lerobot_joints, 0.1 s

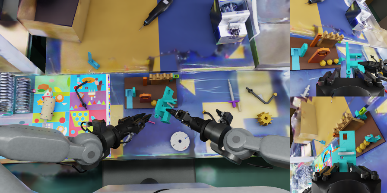R joints 7 15 -92 128 137 15 2, 336 -77 175, 49 64 -59, -23 -56 -79, 20. L joints 154 38 -67 -129 -112 -28 -19, 318 12 196, 49 -64 -59, -27 -76 60, 30. Camera 136 23 1135, 26 -1 -96, -3 -100 0
{"right_j1.pos": 6.7, "right_j2.pos": 14.7, "right_j3.pos": -92.5, "right_j4.pos": 127.7, "right_j5.pos": 137.1, "right_j6.pos": 15.4, "right_j7.pos": 2.4, "right_grip.pos": 22, "left_j1.pos": 154.4, "left_j2.pos": 38.3, "left_j3.pos": -66.7, "left_j4.pos": -129.5, "left_j5.pos": -112.2, "left_j6.pos": -28.3, "left_j7.pos": -19.4, "left_grip.pos": 34}

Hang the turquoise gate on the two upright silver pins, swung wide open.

{"right_j1.pos": 6.2, "right_j2.pos": 15.9, "right_j3.pos": -92.3, "right_j4.pos": 127.7, "right_j5.pos": 138.1, "right_j6.pos": 16.6, "right_j7.pos": 2.3, "right_grip.pos": 0, "left_j1.pos": 154.4, "left_j2.pos": 38.3, "left_j3.pos": -66.7, "left_j4.pos": -129.5, "left_j5.pos": -112.2, "left_j6.pos": -28.3, "left_j7.pos": -19.4, "left_grip.pos": 33}
